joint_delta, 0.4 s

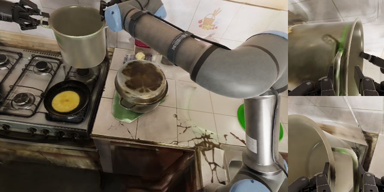R joints -65 -128 -60 -48 100 33, 832 -90 279, 42 39 -82, 0 -91 -42, 42. L joints -78 -135 -55 -85 22 8, 836 170 290, 15 -92 -37, 0 -38 93, 34. Camera 80 3 751, 52 -26 -81, -27 -95 13

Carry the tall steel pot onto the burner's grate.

R508486495523489516460 L504473523481501524501
